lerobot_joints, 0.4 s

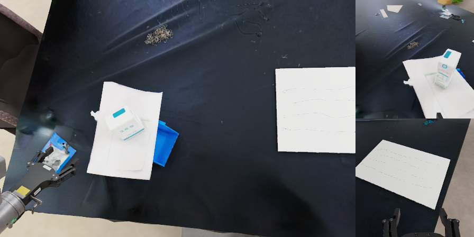R joints -43 16 60 -119 9 26 71, 254 -420 157, 73 32 -61, 39 -92 -1, 70. L joints 44 16 -59 -120 -12 26 -69, 260 435 173, 76 -28 -58, -37 -93 -3, 70. Camera 152 14 858, 29 19 -94, 6 -98 -18
{"right_j1.pos": -43.4, "right_j2.pos": 15.8, "right_j3.pos": 59.7, "right_j4.pos": -118.6, "right_j5.pos": 9.4, "right_j6.pos": 25.9, "right_j7.pos": 71.4, "right_grip.pos": 100, "left_j1.pos": 44.1, "left_j2.pos": 16.4, "left_j3.pos": -59.4, "left_j4.pos": -119.5, "left_j5.pos": -12.0, "left_j6.pos": 25.5, "left_j7.pos": -69.2, "left_grip.pos": 100}

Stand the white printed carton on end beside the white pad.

{"right_j1.pos": -43.4, "right_j2.pos": 15.8, "right_j3.pos": 59.7, "right_j4.pos": -118.6, "right_j5.pos": 9.4, "right_j6.pos": 25.9, "right_j7.pos": 71.4, "right_grip.pos": 100, "left_j1.pos": 40.3, "left_j2.pos": 21.9, "left_j3.pos": -53.3, "left_j4.pos": -107.6, "left_j5.pos": -20.7, "left_j6.pos": 12.2, "left_j7.pos": -74.7, "left_grip.pos": 100}
